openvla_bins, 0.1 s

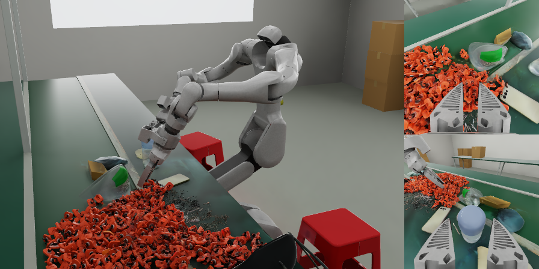R -226 32 1958, -44 80 -40, -82 -19 53, 119. L -221 173 1637, -46 79 41, 25 -32 91, 45. Camera 825, 0 -94 -34

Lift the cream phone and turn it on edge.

136 114 135 128 128 128 254 128 128 128 128 128 128 98
